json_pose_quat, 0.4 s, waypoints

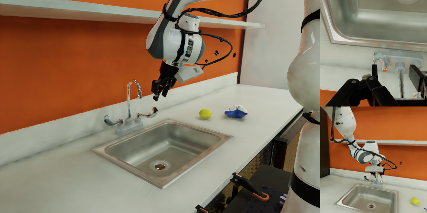R 608 -222 286, 45 -10 -89, -2 99 -13, 52. Camera -19 498 526, 63 -72 -29, -75 -66 0
{"arm": {"position": [0.608, -0.222, 0.286], "rotation": [0.228, -0.025, 0.972, -0.059], "gripper": 0.052}}

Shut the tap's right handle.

{"arm": {"position": [0.663, -0.260, 0.221], "rotation": [0.187, -0.164, 0.964, -0.093], "gripper": 0.051}}
